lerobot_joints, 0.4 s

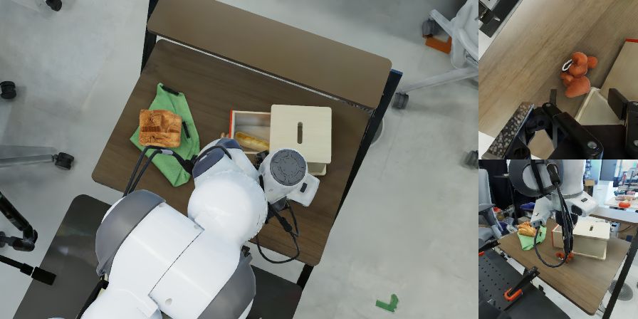R joints -22 31 9 -131 14 168 17, 532 -97 90, 12 13 -98, 68 71 18, 68. Camera 173 -187 1412, 28 13 -95, 43 -90 0
{"j1.pos": -21.6, "j2.pos": 30.9, "j3.pos": 9.5, "j4.pos": -131.2, "j5.pos": 14.4, "j6.pos": 167.9, "j7.pos": 16.9, "grip.pos": 77}

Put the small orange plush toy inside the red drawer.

{"j1.pos": -27.7, "j2.pos": 36.9, "j3.pos": 15.0, "j4.pos": -128.9, "j5.pos": 17.8, "j6.pos": 172.0, "j7.pos": 10.2, "grip.pos": 77}
